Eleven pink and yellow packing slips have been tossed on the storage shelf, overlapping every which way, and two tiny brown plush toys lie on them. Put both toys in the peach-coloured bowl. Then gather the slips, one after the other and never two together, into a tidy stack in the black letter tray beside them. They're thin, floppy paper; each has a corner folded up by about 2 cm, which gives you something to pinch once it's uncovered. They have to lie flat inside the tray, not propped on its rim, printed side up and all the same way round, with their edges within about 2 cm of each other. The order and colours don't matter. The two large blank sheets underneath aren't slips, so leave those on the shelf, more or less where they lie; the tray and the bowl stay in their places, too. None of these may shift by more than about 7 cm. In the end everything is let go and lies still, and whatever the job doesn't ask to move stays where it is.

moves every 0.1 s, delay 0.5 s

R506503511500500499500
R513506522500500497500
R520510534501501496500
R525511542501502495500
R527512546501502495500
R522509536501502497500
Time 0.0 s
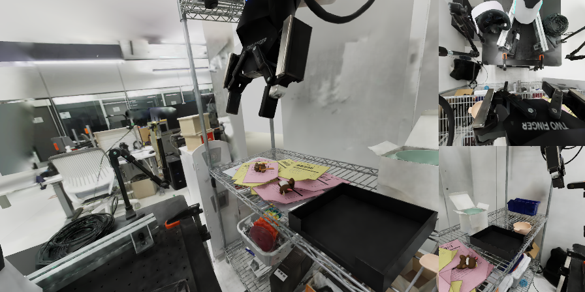C513 R513508307466594494459490591089e427402284

R523509536501502497500
R525510537501503497500
R528510542502503496500
R523509537501503497500
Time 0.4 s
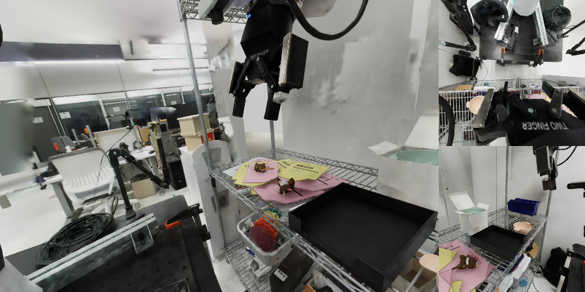C513 R518511316471595495457492590089e430403286

R523510538501502497500
R525510540501503496500
R528511543502503495500
R523509536501502496500
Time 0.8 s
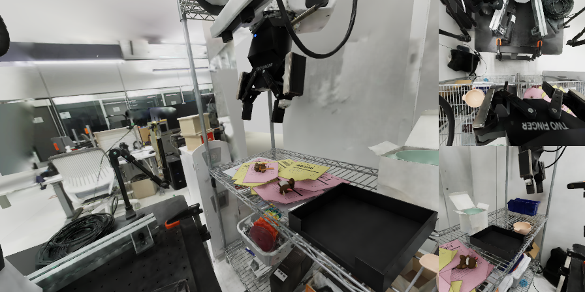C513 R524514327475597495458494590089e436405290

R523510537501502497500
R525510538501502497500
R528511542501502496500
R524510535501502496500
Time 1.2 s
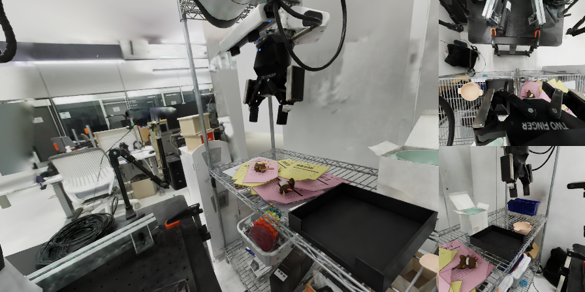C513 R530517338480598496458495591089e442408294

R525511536500502496500
R527511537500502496500
R529512541500502495500
R526510534499502495500
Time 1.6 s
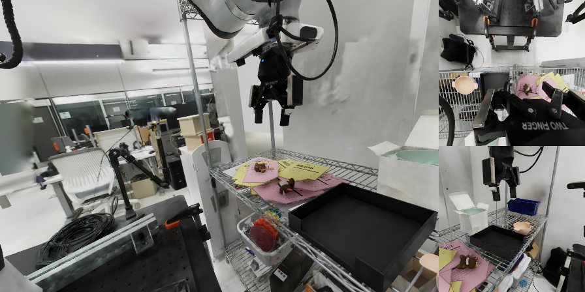C513 R535519347483598498458495591089e446411297

R526512534499502495500
R528512536499502495500
R530512540499501495500
R525510532499501496500
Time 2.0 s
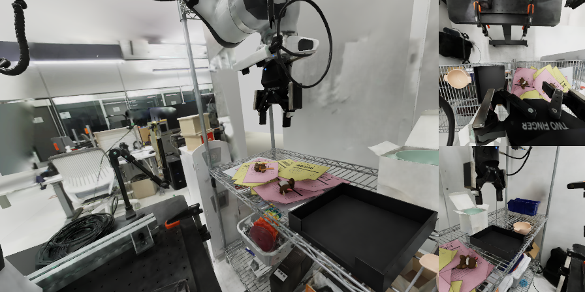C513 R541522357486599500459495591089e451415302

R525511532499501496500
R524510529499502496500
R524509528499502495500
R521508523499501496500
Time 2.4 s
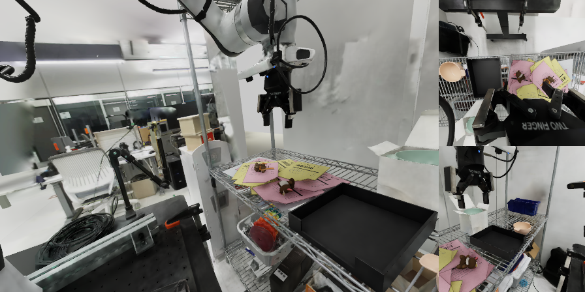C513 R546525368491600500460496592089e456420306

R518507520499501497500
R516506517499501497500
R515505514499501497500
R513505512499501498500
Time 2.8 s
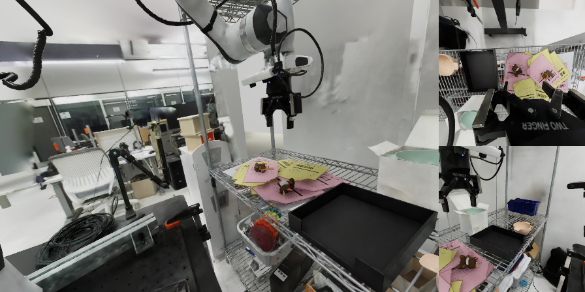C513 R551528376494600501460497592089e460426311

R511504511
R510504508498501498500
R509504508498501498500
R508504508498501498500
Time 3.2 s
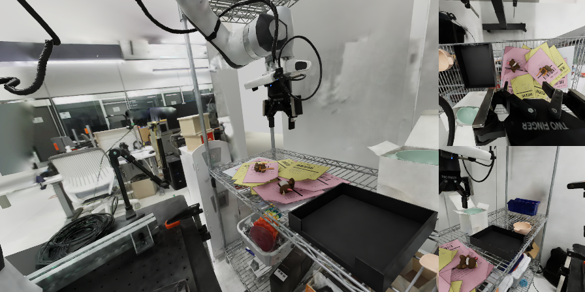C513 R555529382497600502460497592089e462431314

R507503507
R506502504
R505502502
R504501500
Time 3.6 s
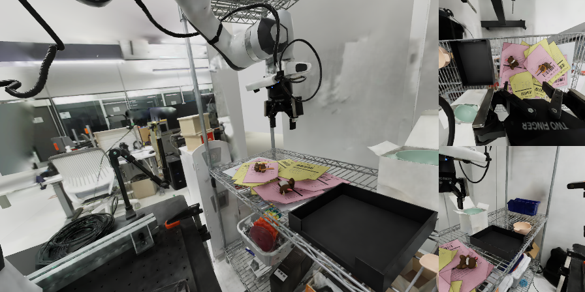C513 R557530385498600502460497592089e464433316

R504501499
R503501499
R502501499
hold
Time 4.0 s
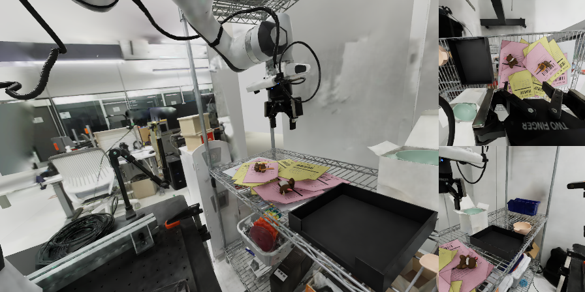C513 R558531386499600502460497592089e464434316

hold
hold
hold
hold
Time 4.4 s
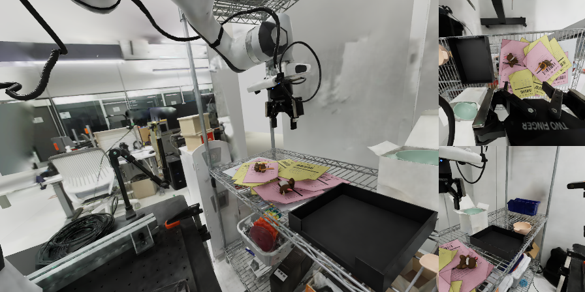C513 R559531386500600501461499592089e465435317

hold
hold
hold
R497513496500497500483
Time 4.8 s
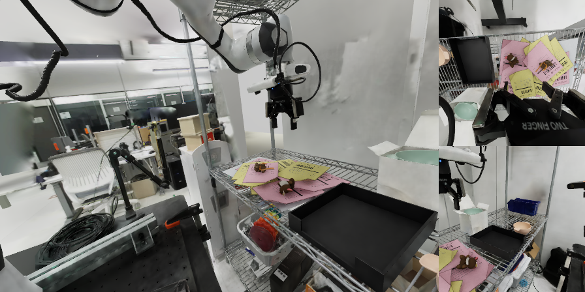C513 R559531386499600500461499592089e465436317

R495525492500493500483
R493539487500489500485
R492547485501486500495
R492546484502486499500
R492545483502485499500
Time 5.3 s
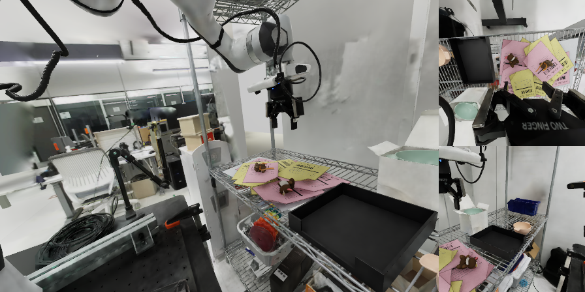C513 R559532386499600500461500592082e465436317

R491542484502485499500
R491534487502487500500
R491530489503488500500
R492525492503490500500
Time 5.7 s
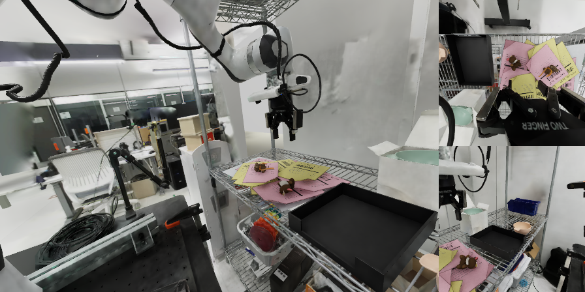C513 R557545382499600498451501587071e466438317

R493521493503491499500
R494516495503492499500
R494514496503493499500
R495511497504494500500
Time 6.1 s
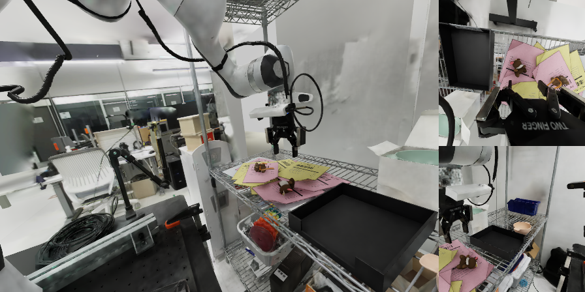C513 R556555378498600497443501582071e467439317

R495510497504494500500
R496510498503494500500
R496509498503495499500
R496508499503495499500
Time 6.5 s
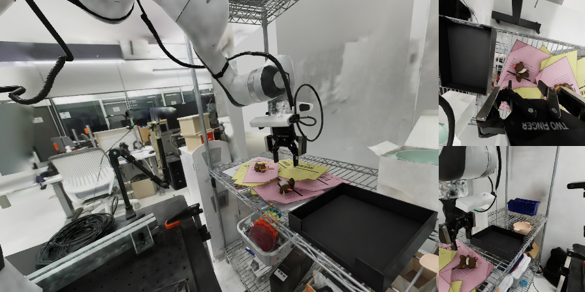C513 R554561376499600497438502578071e468440316

R495508499503495499500
R496506499503496500500
R496504500503497500500
R497502500504497499500
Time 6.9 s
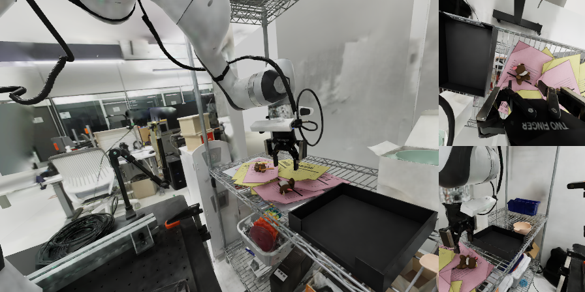C513 R554564375498600497435501576071e469441316

R498500501504497499500
R497500501504497499500
R497500500503498500500
R497499499
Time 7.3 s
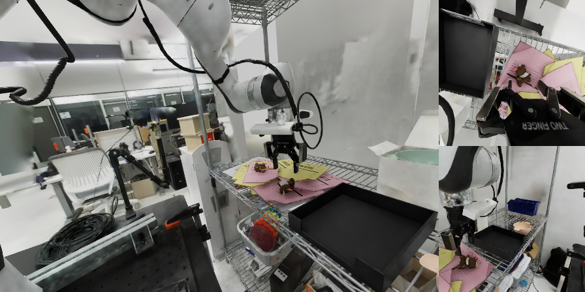C513 R554566375498600497434501575071e469441316

R497498499
R498497499
R497496499
R498496499
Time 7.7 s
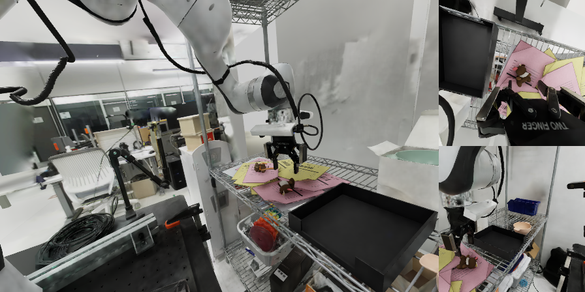C513 R554566375499600499433500574071e470441316

R499497499
hold
hold
hold
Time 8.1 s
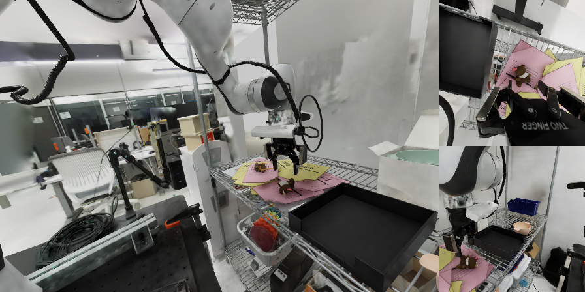C513 R553566375499600500432499574071e470441315

hold
hold
hold
R501516500
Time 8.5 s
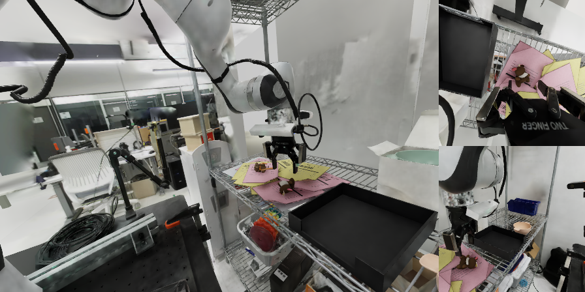C513 R553565375499600500432499573071e470441315

R501531501
R502534501
R504543502
R506547504
R507542505
R509536506
R510524507
R511514507
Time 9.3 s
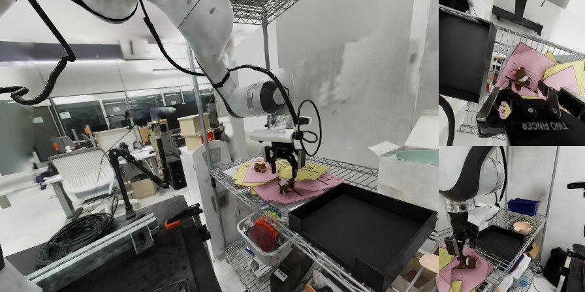C513 R551574374498600500432499573071e471444315

R511507507
R510504506
R509504506
R508505505
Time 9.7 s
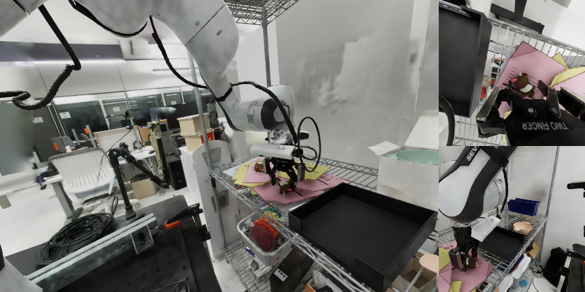C513 R550583373497600500432498573071e473448316

R506506504500500499460
R504505503500500499460
R502503502500501499460
R502500501500501499460
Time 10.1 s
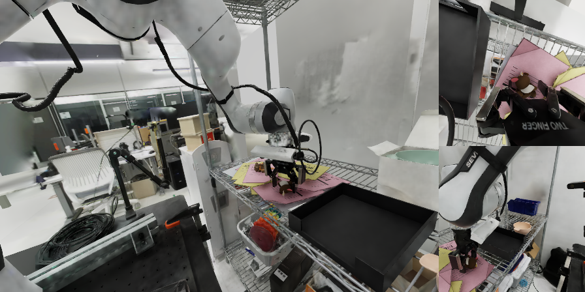C513 R552583374498600500432498573071e474450317

R501499500500501500460
R500499499500500500460
R499499499500500500460
R499499499500500500460
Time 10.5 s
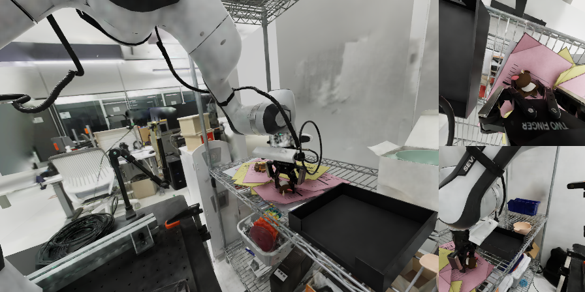C513 R553585375499600500432499573049e474452318

R499499499
R499498499
R499487498
R499476498
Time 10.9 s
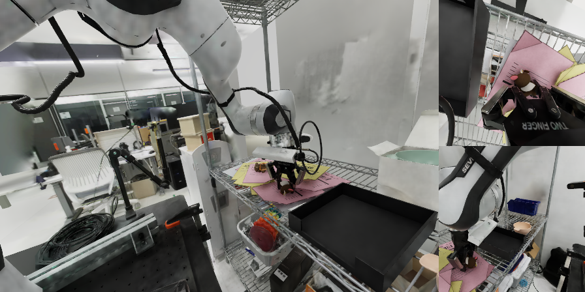C513 R553585375499600500432499573045e474452318

R500457493
R500440488
R498433479
R496432472
R493442468499499503490
R491452467500499504490
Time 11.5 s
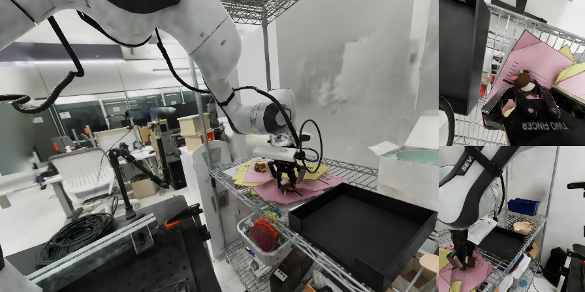C513 R556580376501600501432500573045e473449317

R488470475500498504490
R485484484500498504490
R483493493501498504490
R483497497501498504490
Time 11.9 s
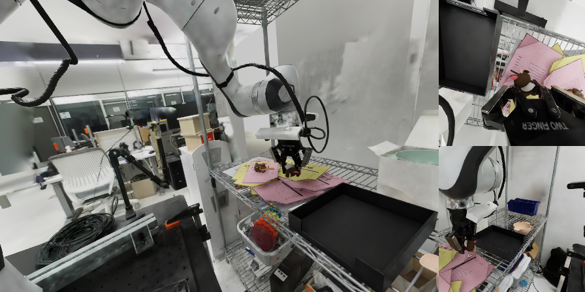C513 R559564372502600500433502574045e471442314

R485497498501498504490
R487495498501498503490
R489494499502498503490
R492494499
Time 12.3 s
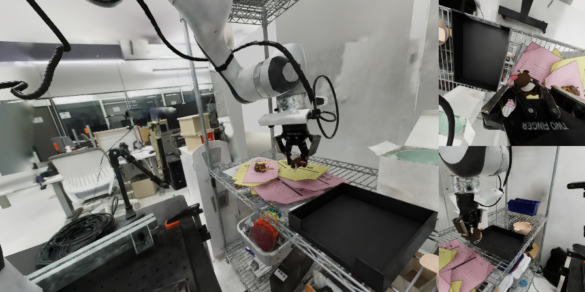C513 R560557366502600499434502575045e469436311

R495496498
R498498498
hold
R500502501
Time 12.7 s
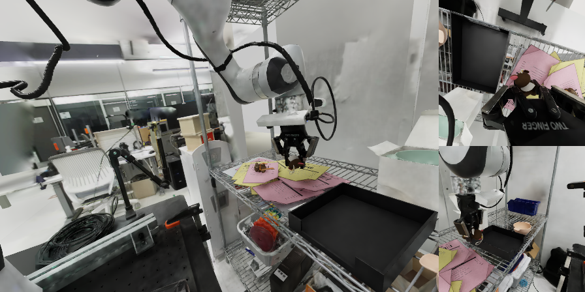C513 R558557366500600499432501574045e468435310

R501502502
R502502502
R502501502
R503501501
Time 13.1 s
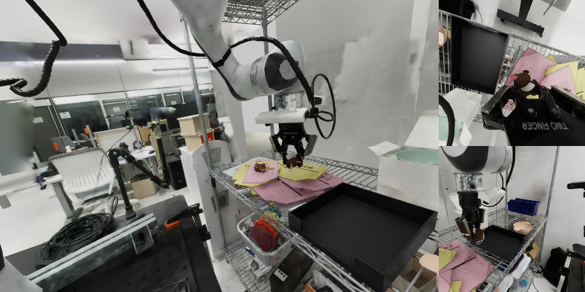C513 R556556365499600500432499573045e468433309

R503501501
R503501501
R503501501
R503501501
R503501501
R503501501
R503501501
R503501501
R502502501
R502502501
R501502501
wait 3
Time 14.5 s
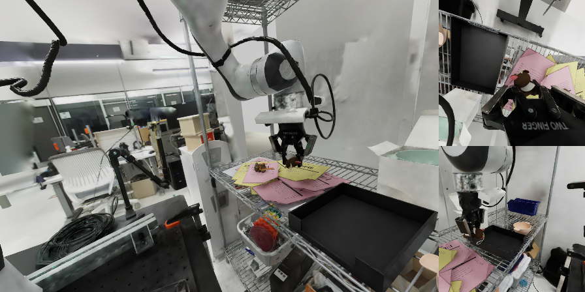C513 R556556366499600500432499573045e468433309

hold
R504499486
R509499471
R508499471
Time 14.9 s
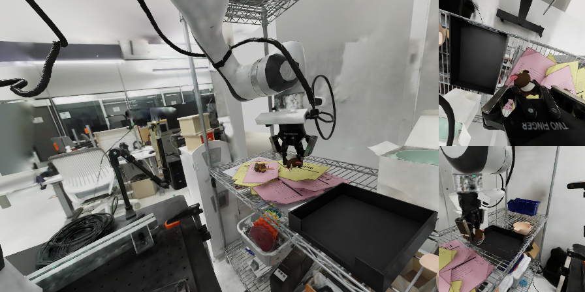C513 R556556366499600500432499573045e468434309

R509499464
R508498460
R508498455
R503498465
R502497464
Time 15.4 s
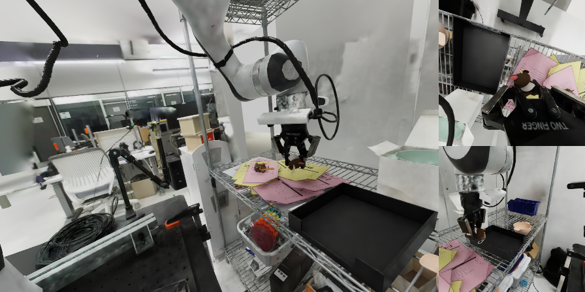C513 R560556360499600500433499574045e469434307

R502496462
R503495457
R500494465
R500494463
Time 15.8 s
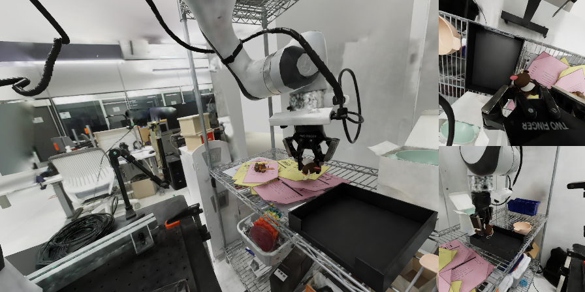C513 R564557350499600500433499574045e470434304

R501494461
R502495456
R500495465
R501495463
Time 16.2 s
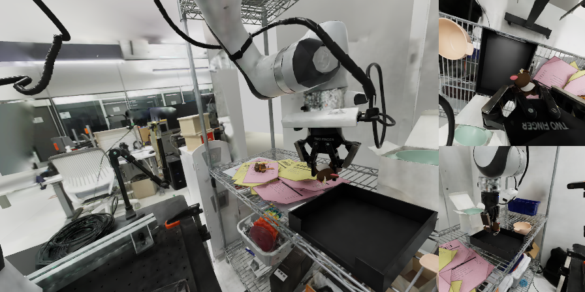C513 R568557339499600500433499574045e472434300

R501495463
R503496458
R501496467
R502496465
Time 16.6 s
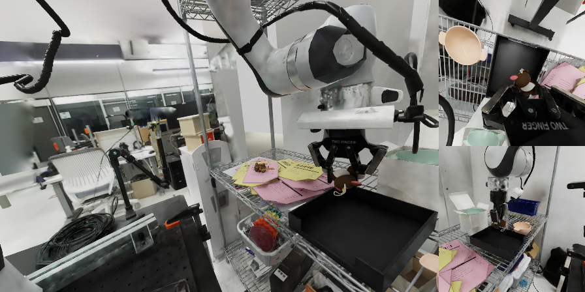C513 R571557328499600500433499574045e473433296

R504497464
R507498459
R505498468
R507499466
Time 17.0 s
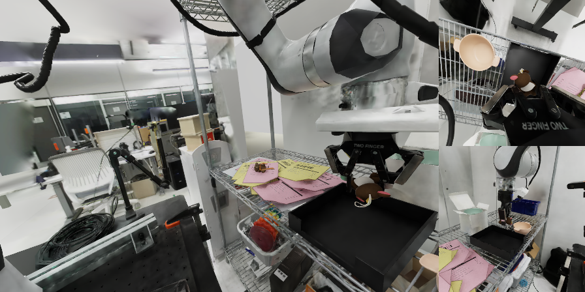C513 R574558317499600500433499574045e474433292

R509500465
R512502460
R510503469
R511506467
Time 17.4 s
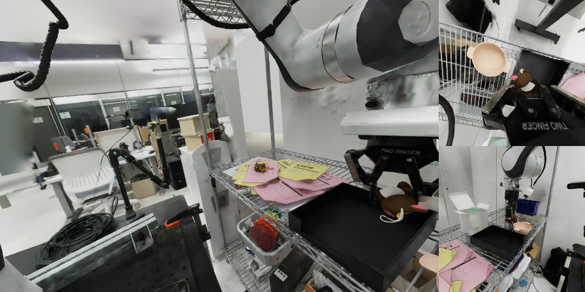C513 R577557304499600500433499574045e474434287

R511507466
R513508461
R509507470
R508517475
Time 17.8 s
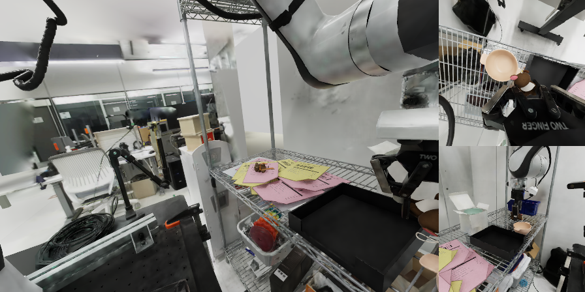C513 R580557294500600500433500574045e475434284

R506528480
R505529485
R504533491
R504532495
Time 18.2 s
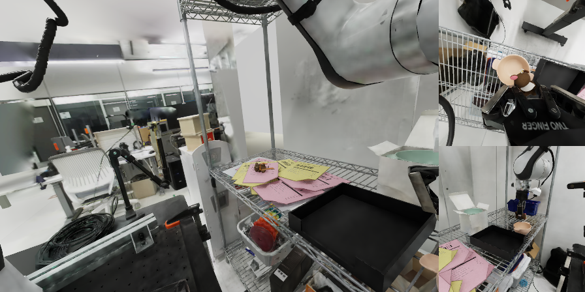C513 R583559284500600500433500574045e478438280

R504529499
R504522500
R504518499
R504514499
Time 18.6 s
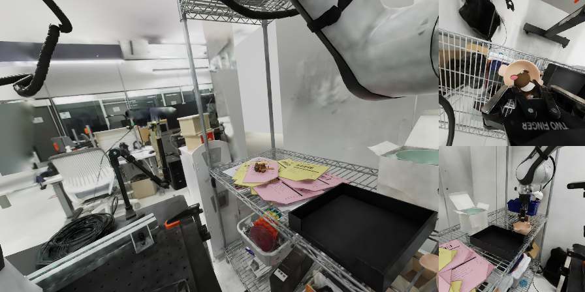C513 R584568278498600500433499574045e481443278

R503512499
R503511499
R502511499
R502508499
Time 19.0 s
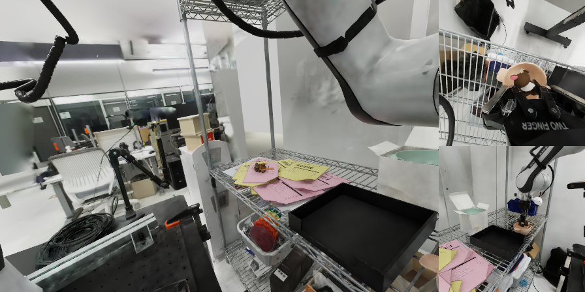C513 R584575278498600500433499574045e483448277

R502508499
R502508499
R502507499
R502505499
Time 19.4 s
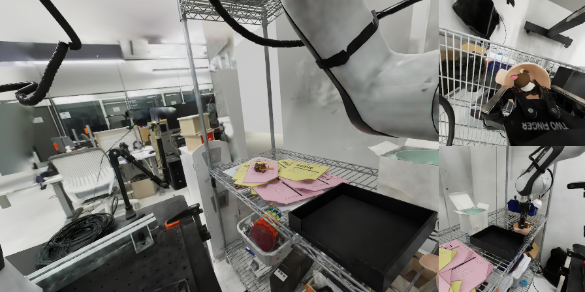C513 R585579278498600500433499574045e484450277

R502503499
R502501499
hold
hold
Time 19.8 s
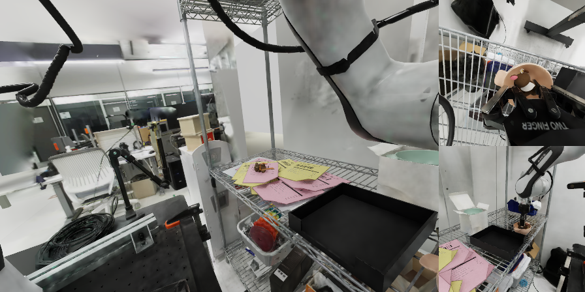C513 R585581278498600500433499574045e484451277

hold
hold
hold
hold
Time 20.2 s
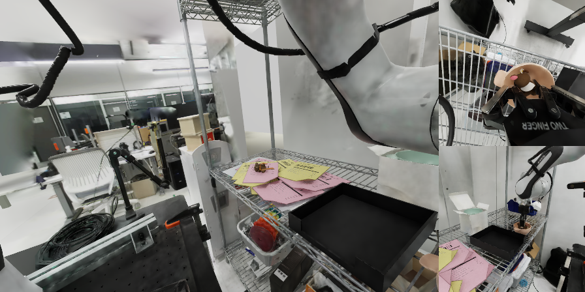C513 R585581278499600500432499574045e485452277

hold
hold
R500500500500500500515
R500500500500500500515
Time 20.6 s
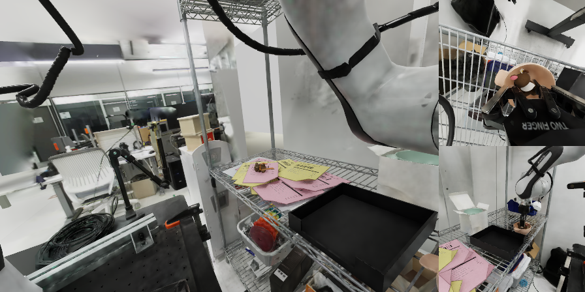C513 R585581278499600500432499573045e485452277

R500500500500500500515
R500499500500500500511
hold
hold
hold
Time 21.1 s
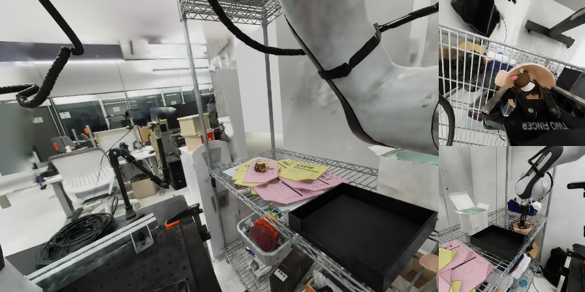C513 R585581278499600500432499573053e485452277

hold
R499483500
R499466500
R497445505500505500500
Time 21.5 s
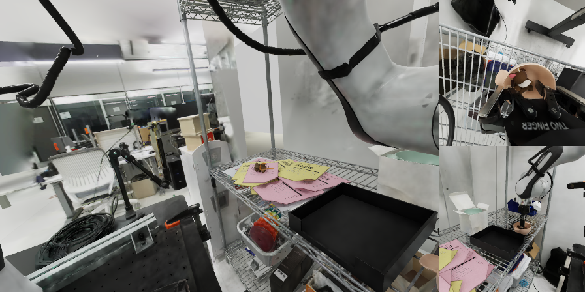C513 R586580278499600500432499573060e484451277

R492429510500511501500
R483439524500514502500
R474455537499514503500
R468474546499514504500
R469488537498511504500
R470493535498511504500
R471493533498512503500
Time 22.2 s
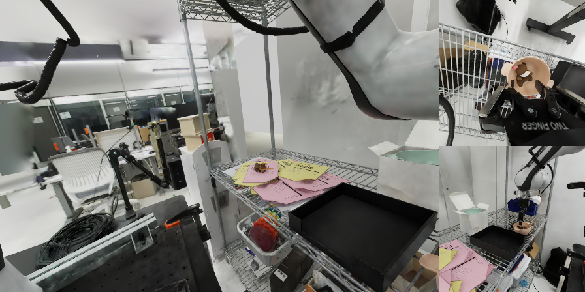C513 R589566280502600501436500577060e482446279

R472491537499514502500
R475490530499512501500
R476489532498512501500
R476490534498512501500
